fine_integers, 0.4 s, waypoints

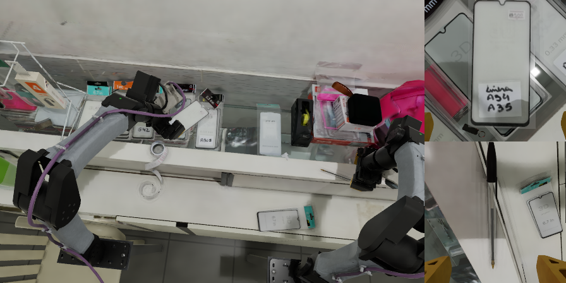R 301 -451 85, -3 3 -100, -96 26 3, 61. L 420 139 96, 35 -33 -88, -68 -74 1, 93. Camera 54 -26 879, 36 2 -93, 10 -99 1
30103,-45085,8461,19050,-24906,-566,6062,41986,13878,9632,26772,-10385,6784,9300

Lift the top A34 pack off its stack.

30276,-45685,8128,19216,-24787,-271,5993,41987,13878,9633,26772,-10385,6784,9300
